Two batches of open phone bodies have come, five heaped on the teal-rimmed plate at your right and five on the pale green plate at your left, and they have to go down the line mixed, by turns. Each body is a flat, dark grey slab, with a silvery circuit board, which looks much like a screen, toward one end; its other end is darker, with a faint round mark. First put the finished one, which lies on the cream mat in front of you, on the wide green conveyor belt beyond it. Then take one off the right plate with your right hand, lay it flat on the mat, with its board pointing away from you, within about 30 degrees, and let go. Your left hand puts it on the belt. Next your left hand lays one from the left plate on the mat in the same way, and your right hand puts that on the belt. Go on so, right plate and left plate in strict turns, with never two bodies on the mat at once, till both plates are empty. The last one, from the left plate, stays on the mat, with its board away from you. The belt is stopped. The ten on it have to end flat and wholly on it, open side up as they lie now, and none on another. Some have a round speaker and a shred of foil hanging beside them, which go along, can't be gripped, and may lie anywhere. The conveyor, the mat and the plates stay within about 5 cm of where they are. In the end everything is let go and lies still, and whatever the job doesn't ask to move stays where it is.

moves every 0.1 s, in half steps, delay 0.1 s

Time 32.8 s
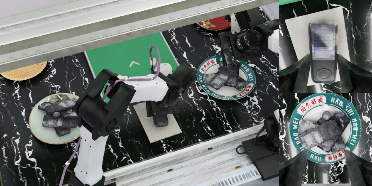C553 R575774485483583553595500532064 L511792458488582556598501520046

L419420643503494499490
L418440651500496500490
L420468650496498503490
L420486646494500504490
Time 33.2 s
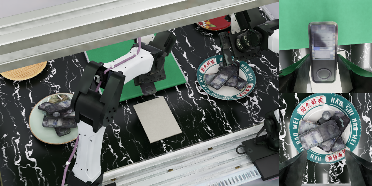C553 R575774485483583553595500532064 L498784482483581556596500529046

L425496641495500502490
L427498642497498501490
L431500629
L436502614497500501490
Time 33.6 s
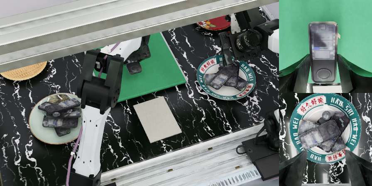C553 R575774485483583553595500532064 L488786502480582555594500533046

L446502594
L453498580500502500490
L462504559
L467508544
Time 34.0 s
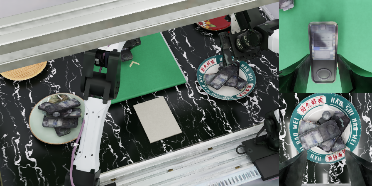C553 R575774485483583553595500532064 L482790516479582554594501535046

L474514530
L479516523
L485512517
L488508519505504498490
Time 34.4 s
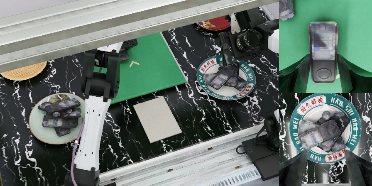C553 R575774485483583553595500532064 L480795518479583551594502534046

L487504521505504498490
L488508519505504498490
L487506516
L486502515
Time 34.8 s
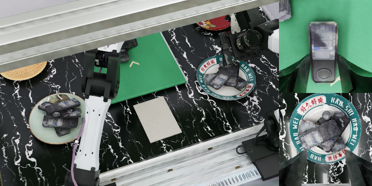C553 R575774485483583553595500532064 L480797519480583552594502534046

L486498515
L486496515
L486494515
L487496513
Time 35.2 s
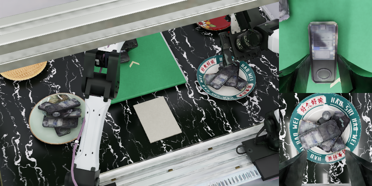C553 R575774485483583553595500532064 L480797519480583552594502534046

L487496513
L491496509
L498496504
L504498502
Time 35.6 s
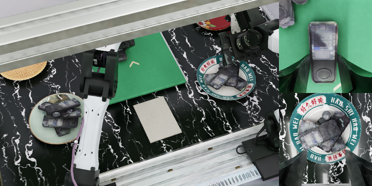C553 R575774485483583553595500532064 L478797520480582554594501533046

L506498501
L505498498
L505498498
L504498497
L503498499
hold
L501498498500498500523
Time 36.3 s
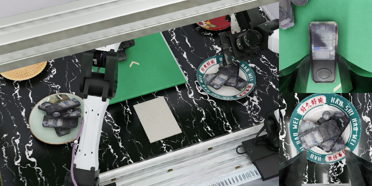C553 R575774485483583553595500532064 L478797521481582554594501533046

L501496498500498500523
L500494500500498500522
L498490499
L498476499
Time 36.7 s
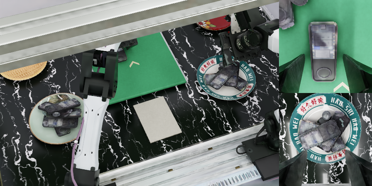C553 R575774485483583553595500532064 L478797521481582554594501533068

L498460499
L493438492498504499500
L489422486496508496500
L472428453485524490500
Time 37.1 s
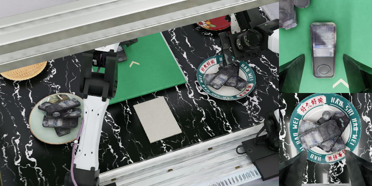C553 R575774485483583553595500532064 L478792520483583554595500531068

L454424426478540487500
L425426391467562481500
L408420367461578476500
L406426352456592476500
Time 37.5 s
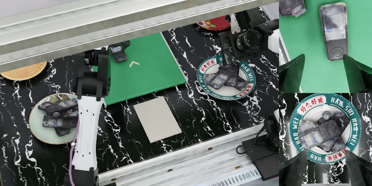C553 R575774485483583553595500532064 L468788509498590543599497513068

L413442338449604477500
L423464323441612484500
L429468315436616486500
L428474318444616496500
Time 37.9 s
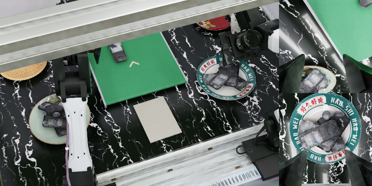C553 R575774485483583553595500532064 L450780487517598514593489466068

L424490317446616504500
L430510331447602507500
L434500355454590511500
L448492407470566507500
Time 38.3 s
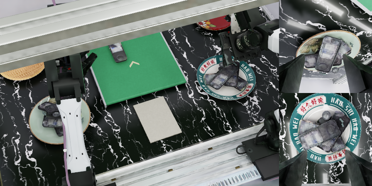C553 R575774485483583553595500532064 L440786466513597481570478432068

L463500435474546503500
L478502455480526499500
L487504464483514498500
L492500467484506496500
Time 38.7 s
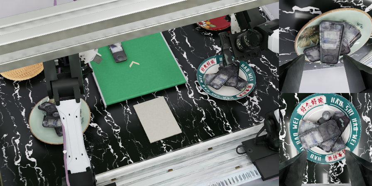C553 R575774485483583553595500532064 L437788463508597476560476424068

L495498470486504497500
L498496472486502497500
L498496472486500497500
L498496472486500497500
